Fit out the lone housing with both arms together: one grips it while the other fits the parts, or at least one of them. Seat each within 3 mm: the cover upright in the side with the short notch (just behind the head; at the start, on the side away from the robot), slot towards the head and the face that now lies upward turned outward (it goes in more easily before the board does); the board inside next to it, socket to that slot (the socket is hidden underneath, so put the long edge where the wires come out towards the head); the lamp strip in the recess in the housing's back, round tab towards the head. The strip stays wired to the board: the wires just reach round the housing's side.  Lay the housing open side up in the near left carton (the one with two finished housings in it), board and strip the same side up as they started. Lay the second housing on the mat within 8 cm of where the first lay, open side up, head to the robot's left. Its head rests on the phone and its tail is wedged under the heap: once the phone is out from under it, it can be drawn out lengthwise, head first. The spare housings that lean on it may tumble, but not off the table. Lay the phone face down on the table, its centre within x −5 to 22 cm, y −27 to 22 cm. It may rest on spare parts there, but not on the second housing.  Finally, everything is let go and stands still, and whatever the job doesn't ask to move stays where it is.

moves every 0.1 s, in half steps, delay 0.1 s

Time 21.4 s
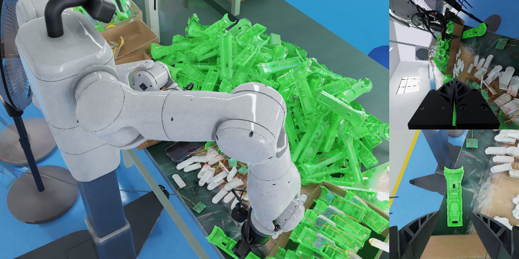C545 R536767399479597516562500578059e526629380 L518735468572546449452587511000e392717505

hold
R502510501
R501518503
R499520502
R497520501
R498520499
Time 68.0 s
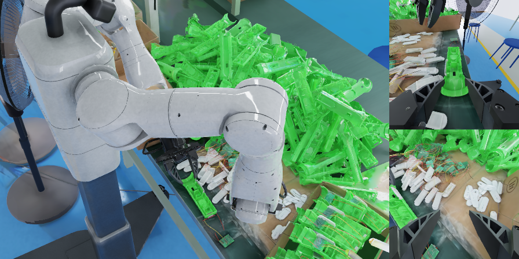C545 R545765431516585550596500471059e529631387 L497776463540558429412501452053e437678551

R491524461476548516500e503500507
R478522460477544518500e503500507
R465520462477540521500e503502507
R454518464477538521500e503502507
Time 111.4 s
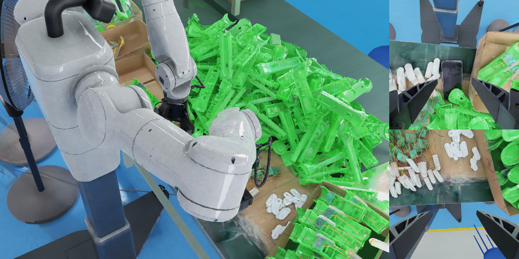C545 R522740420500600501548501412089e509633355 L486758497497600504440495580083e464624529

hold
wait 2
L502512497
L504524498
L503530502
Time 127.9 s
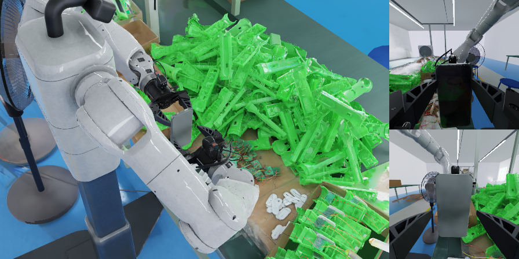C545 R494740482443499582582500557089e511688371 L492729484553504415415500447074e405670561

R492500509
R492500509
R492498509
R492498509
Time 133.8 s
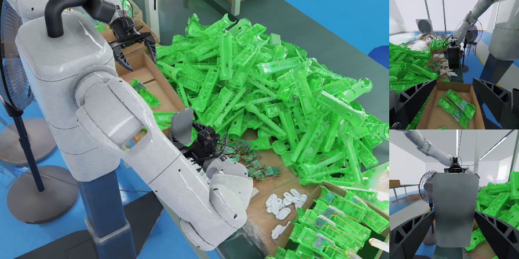C545 R490740488444501583583503556074e512689374 L460717535548543423415500447088e368649553

R465484563484498511490e528492539
R456490567478498510490e533488546
R445496562471494508490e537480551
R435510551464492501490e541474556
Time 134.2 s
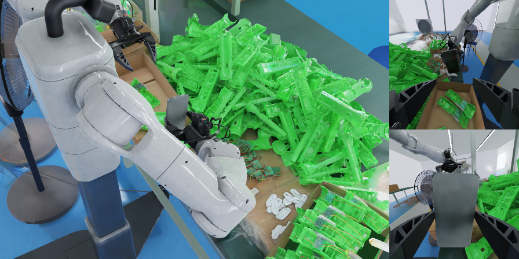C545 R484739501445510583583517553074e517687382 L460717535548543423415500447088e368649553

R431522535459490494490e541464559
R433538510454488488490e542456561
R442554483449488480490e541446563
R458566455448486470490e537438561
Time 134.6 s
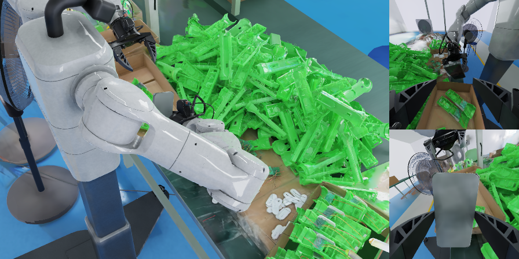C545 R473747506443539572582530549074e525680393 L460717535548543423415500447088e367649553

R480572426446484462490e532432558
R509574402446484455490e528426553
R536566386448482451490e523422550
R561554375450482448490e517422544
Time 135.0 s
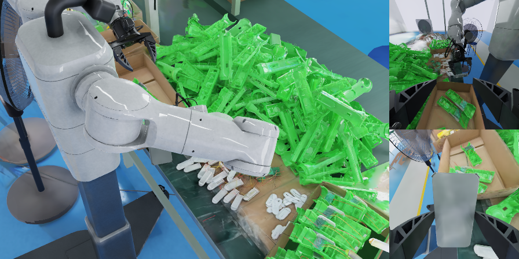C545 R472762490454577544586524546074e531667404 L460717535548543423415500447088e367649553

R581538374455484448490e510424537
R588520381460486451490e505430529
R590506393466486456490e502438523
R580494413473488464490e500448519
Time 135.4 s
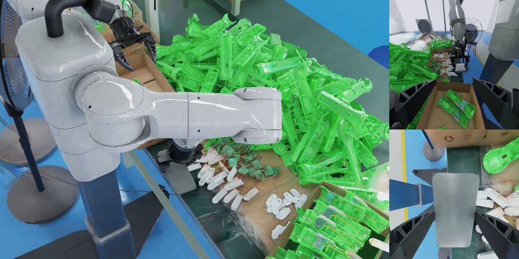C545 R489769465484598513587508549074e533653411 L460717535548543423415500447088e367649553

R562492435479492473490e499460513
R538492462487494483490e499476509
R513496482494498494490e500490504
R504498493
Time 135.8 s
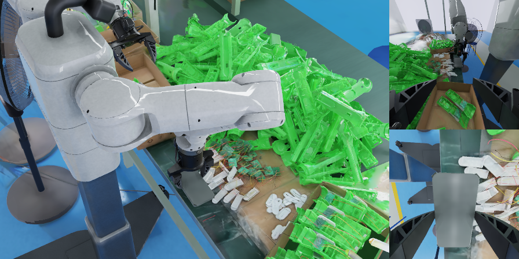C545 R499768454500600501585500553074e533646414 L460717535548543423415500447088e367649553

R502500497
hold
hold
R501510498
R501518498
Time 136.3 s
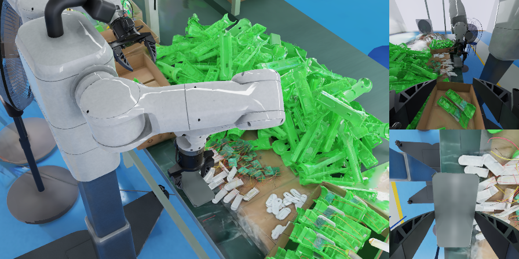C545 R499768454500600500585500553074e533646414 L460717535548543423415500447088e367649553

R502522497
R502520497e496500526
R501520498e495498530
R506516499
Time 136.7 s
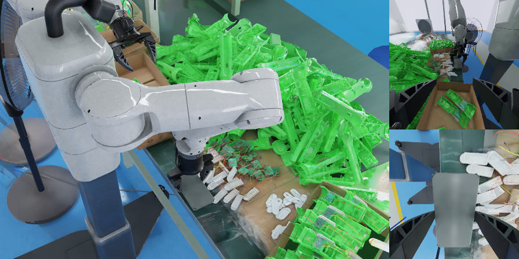C545 R499772454499600500585501553074e533647417 L460717535548543423415500447088e367649553

R506514499
R501514498
R501514498
R503514499
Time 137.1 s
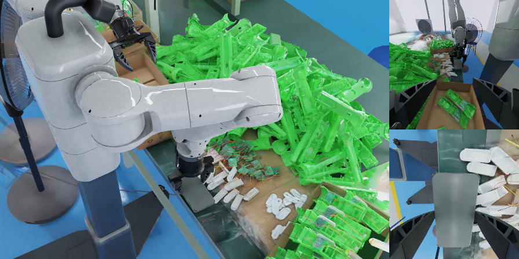C545 R499775454500600500585500553074e533648419 L460717535548543423415500447088e367649553

R503510499e498500515
R501508498e497500517
R504508498499498497490
R504510500
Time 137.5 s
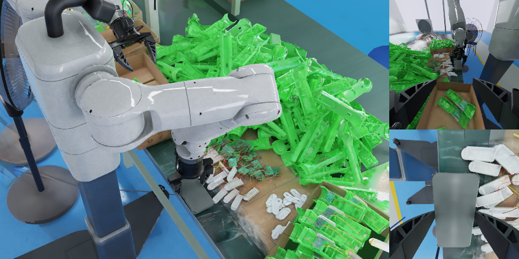C545 R499777454500600500585500553074e532649421 L460717535548543423415500447088e367649553

R501512498
R503510499
R503510499
R501510498
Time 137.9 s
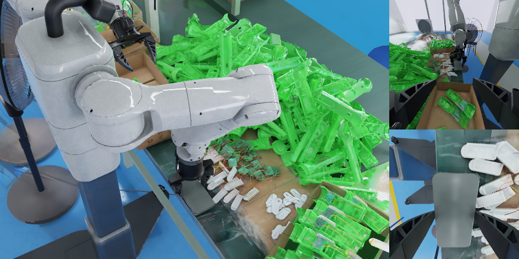C545 R500778454500600500585500553074e532650422 L460717535548543423415500447088e367649553

R501512498
R503512499
R501508498
R501504498
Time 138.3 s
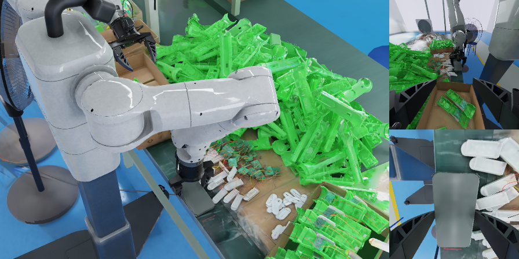C545 R500780454500600500585500553074e532651422 L460717535548543423415500447088e367649553

hold
hold
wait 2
R500500500500498500515
R498500499500500500515
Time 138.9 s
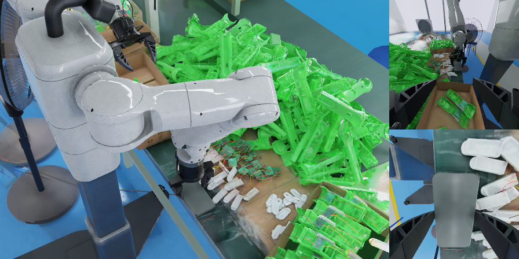C545 R500780454500600500584500554074e532651423 L460717535548543423415500447088e367649553

R500500500500500500513
hold
hold
hold
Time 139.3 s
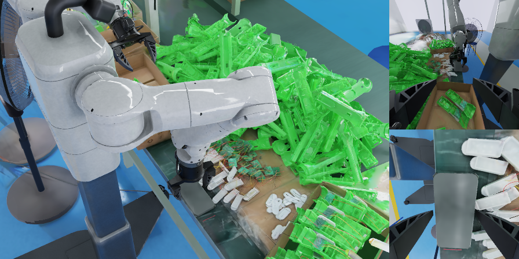C545 R500780454500600500584500554087e532650422 L460717535548543423415500447088e367649553

hold
R499464506
R496428514
R494414536502500501487
R491418549500500500488
R491420556501500498482e486436527
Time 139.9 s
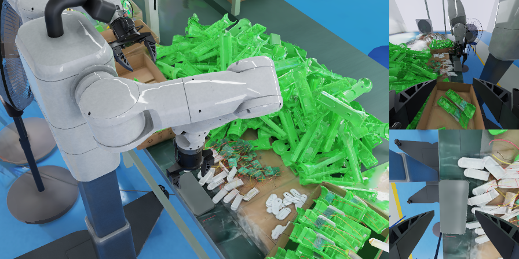C545 R499768457500600499585500553080e532642422 L460717535548543423415500447088e367649553

R490420557503498499489e481430531
R497452536503498499494
R499484513
hold
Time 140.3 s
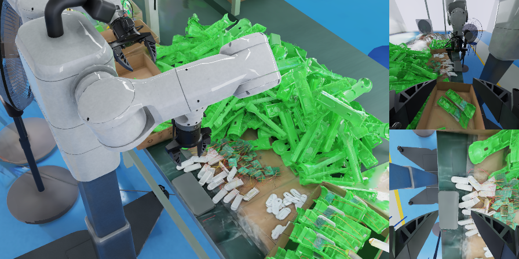C545 R498756466501600500585499553066e529633425 L460717535548543423415500447088e367649553

hold
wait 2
R500500500500498500500e499498502
R502502504501494498500e499498506
R506504509502488497500e496500510
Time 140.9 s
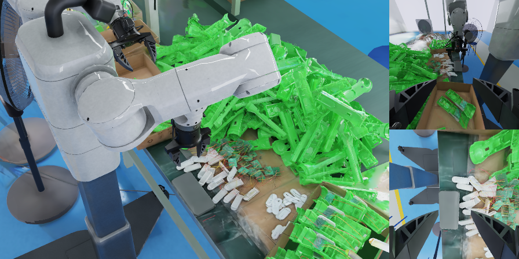C545 R498756466501600500584499554066e529633426 L460717535548543423415500447088e367649553

R509506512503484495500e497500512
R510508518504480493500e495500516
R511510521507474493500e494500517
R511510524508468491500e493500522
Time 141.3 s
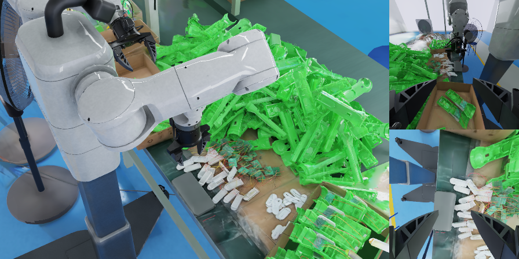C545 R499757469504600504576494565066e528632428 L460717535548543423415500447088e367649553

R510510525506466490500e492502524
R508510529507462488500e490502527
R506512532507458488500e489504529
R503514530506454487500e488504530
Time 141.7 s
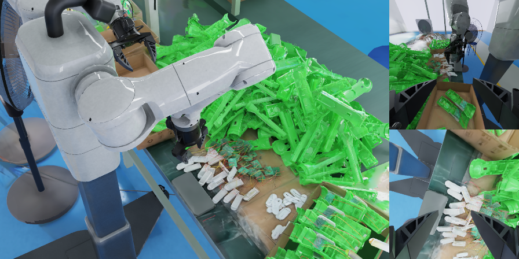C545 R501759475510599512555484582066e527633433 L460717535548543423415500447088e367649553

R502512532506452487500e487504532
R497512531504450486500e484502533
R494512532504448486500e483504534
R490512531504446486500e483504532
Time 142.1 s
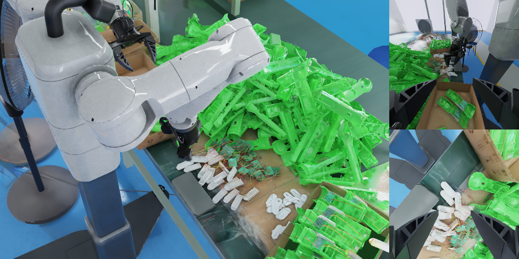C545 R501761482514597521521476595066e524633439 L460717535548543423415500447088e367649553

R492512528502446485500e483504532
R488512528502446485500e480504532
R486510527501446484500e481504531
R485510524501446484500e481506531
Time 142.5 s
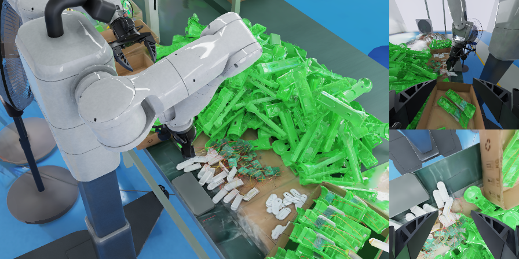C545 R498763488514595529480474594066e520634445 L460717535548543423415500447088e367649553

R485510524502448482500e480506528
R486510519502452482500e480506528
R483510520501454484500e481506526
R484508518501456484500e481504523
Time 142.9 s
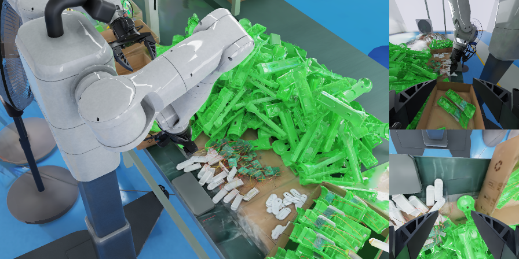C545 R495764493513592536444477579066e517635451 L460717535548543423415500447088e367649553

R485506517501460487500e483504520
R487506513501464487500e484504518
R490506513501468487500e485504517
R489506510500472488500e487504513
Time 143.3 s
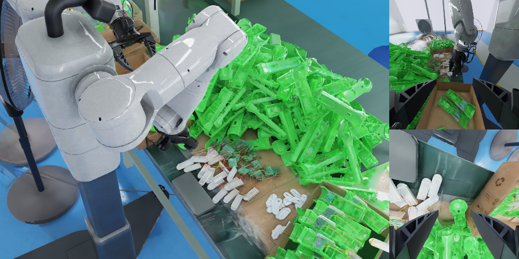C545 R491765497511591541422483560066e513635455 L460717535548543423415500447088e367649553

R492504509501478491500e491502511
R496502507501484494500e493502507
R500502504500492496500e495502504
Re499500502
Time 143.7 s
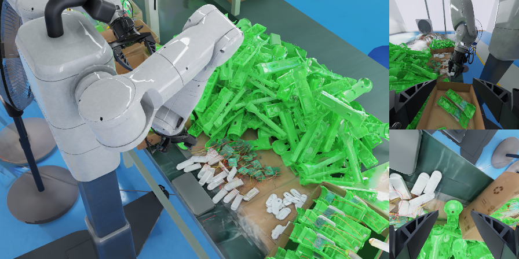C545 R489766498510590543413487548066e512636457 L460717535548543423415500447088e367649553

hold
hold
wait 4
R502508508
R505514515
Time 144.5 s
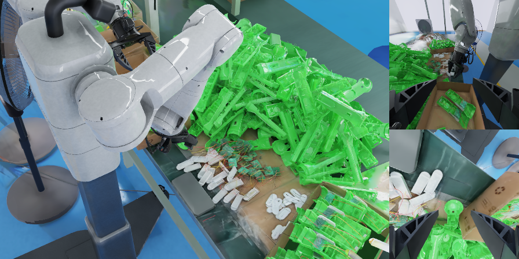C545 R490766499511590543413487548066e511636457 L460717535548543423415500447088e367649553

R507516516
R506514513
R504514512e511520493
R504514512e512520491
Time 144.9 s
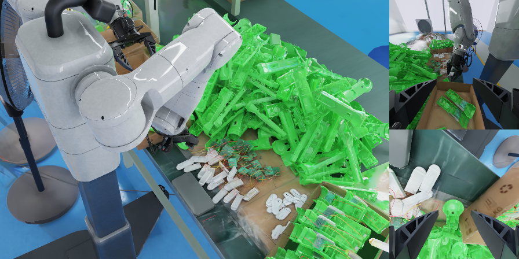C545 R490769502511590543413488547066e511639458 L460717535548543423415500447088e367649553

R507512511
R505510510
R505510508
R503510507
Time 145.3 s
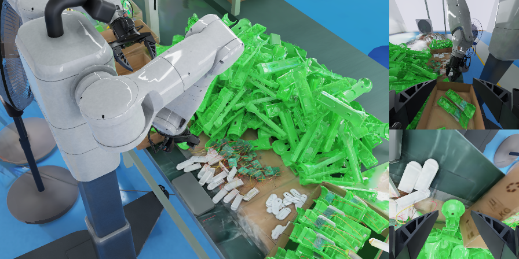C545 R491771504511590543413488548066e512642457 L460717535548543423415500447088e367649553

R504510505
R502510504e510514492
R502508504e511514490
R502506504
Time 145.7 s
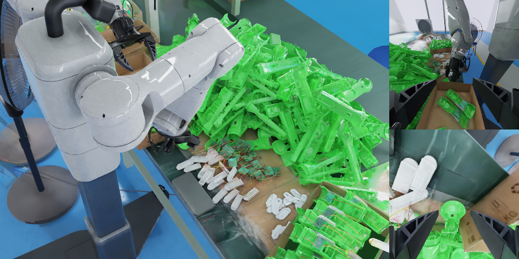C545 R492773505510590543413488547066e513645457 L460717535548543423415500447088e367649553

R502504504
R502508501
R503508502
R503510502
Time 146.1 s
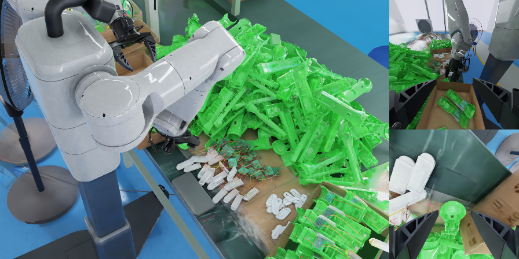C545 R492774506511590543413487548066e513646456 L460717535548543423415500447088e367649553

R502508501
R502510501
R502510501e507512493
R502510501e508514491
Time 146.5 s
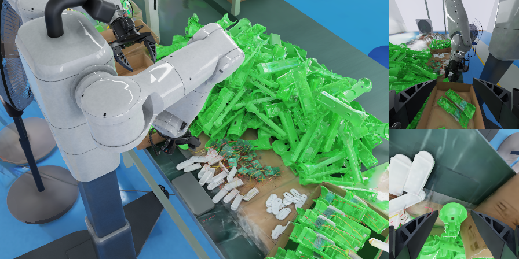C545 R492776506511590543413488547066e513648457 L460717535548543423415500447088e367649553

R502504501
hold
hold
hold
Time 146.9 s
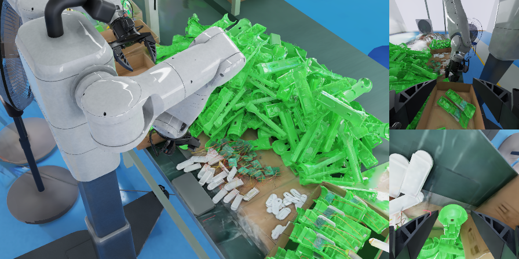C545 R492777506510590543413487547066e514649456 L460717535548543423415500447088e367649553

hold
R503500499500500500460
R503500499500500500460
R502500501500500500460
R502500501500500500460
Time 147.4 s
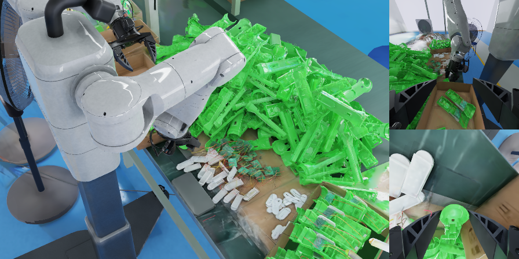C545 R492777506510590543413487547053e514649456 L460717535548543423415500447088e367649553

R500500500500500500460
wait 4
R495488492492500505490
R491474485486500508490
R487466480485500509490
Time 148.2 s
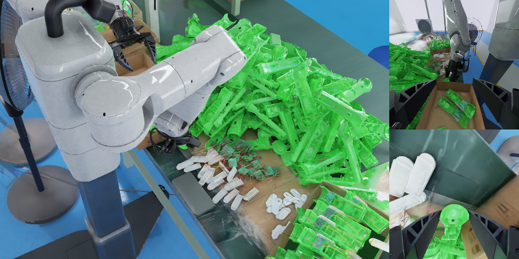C545 R492776505509592539413488548053e515647455 L460717535548543423415500447088e367649553

R485468479486500510490
R486476477490500508490
R486482477491500506490
R484486473491498506490
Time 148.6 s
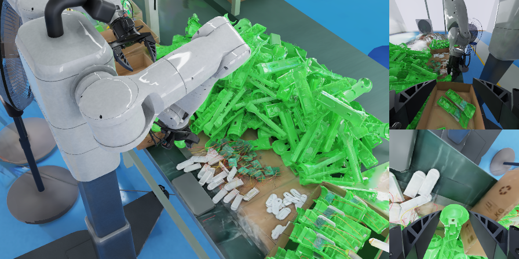C545 R489771501503595531414487549053e516641453 L460717535548543423415500447088e367649553

R486486477492498505490
R486490477492500505490
R486490477495500504490
R488492478495500504490
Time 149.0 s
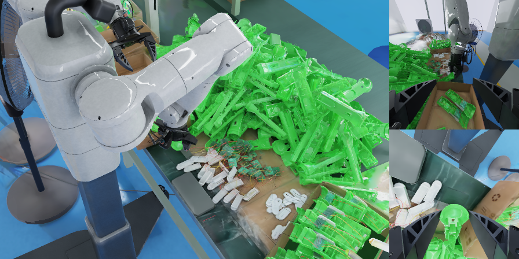C545 R487768496500597526414486550053e517638451 L460717535548543423415500447088e367649553

R488492481
R491492485496500502490
R491492485496500502490
R494496491
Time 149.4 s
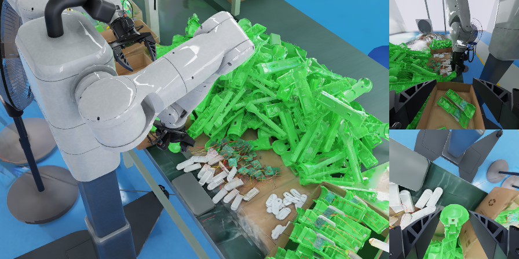C545 R485767493498597523415486550053e517636450 L460717535548543423415500447088e367649553

R494498491
R493496489497500501490
R492496486
R493496489
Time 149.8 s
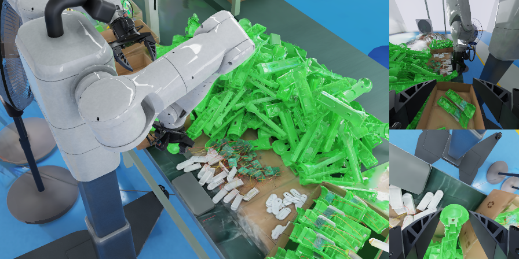C545 R484766491497598522415486550053e518636450 L460717535548543423415500447088e367649553

R495496490497500501490
R496496491
R495496492
R494498491499500502490
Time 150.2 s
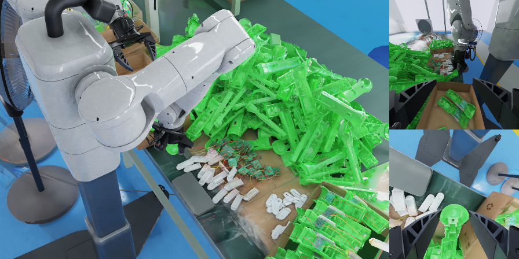C545 R484766489497598521415487551053e518635450 L460717535548543423415500447088e367649553

R495498490
R495496490
R493496489499498502490
R495498490
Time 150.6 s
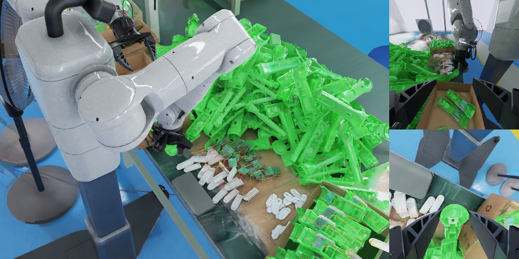C545 R483765488496598520415486551053e518635449 L460717535548543423415500447088e367649553

R495498490497500501490
R495498490
R494498494
R497498498
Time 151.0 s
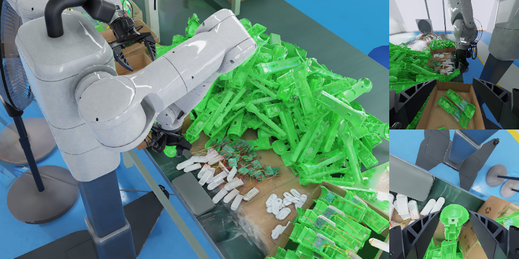C545 R482765486496598519415487551053e518634449 L460717535548543423415500447088e368649553

hold
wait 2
L502506497502504501500e507500504
L505518492507510504500e520502513
L512534484515522507500e542502524
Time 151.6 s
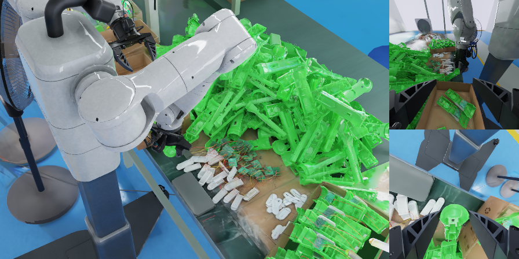C545 R482765486496598519415487551053e518634449 L460718534546544423414500448088e369649554

L520548479521532511500e562504534
L528558475528540512500e584504538
L534564476536546511500e599502538
L542568481541552509500e615500534
